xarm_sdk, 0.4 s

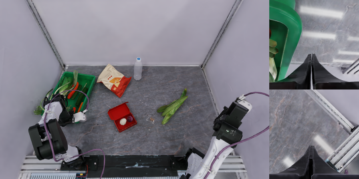R 146 -427 264, 55 -54 -64, -70 -72 0, 0. L 206 422 57, -3 -1 -100, -98 -21 3, 0. Camera -160 16 981, 56 -2 -83, 0 -100 2
right.set_servo_cartesian([146.2, -426.7, 263.6, 179.7, -50.2, -43.9])
right.set_gripper_position(0)
left.set_servo_cartesian([206.0, 422.5, 57.1, 178.5, -0.1, -77.8])
left.set_gripper_position(0)

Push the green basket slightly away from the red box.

right.set_servo_cartesian([146.3, -426.6, 263.6, 179.6, -50.2, -43.8])
left.set_servo_cartesian([224.6, 423.6, 50.6, 179.5, 0.0, -77.3])
